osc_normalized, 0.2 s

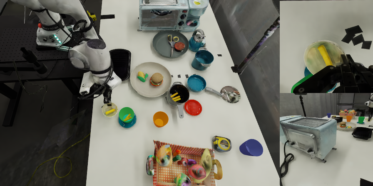R 330 -522 71, -1 -31 -95, -2 95 -31, 5. Camera 460 -863 844, 4 45 -89, 100 -8 1

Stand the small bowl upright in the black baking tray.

[0.025, 0.176, 0.007, 0.006, 0.005, 0.001, 1.00]
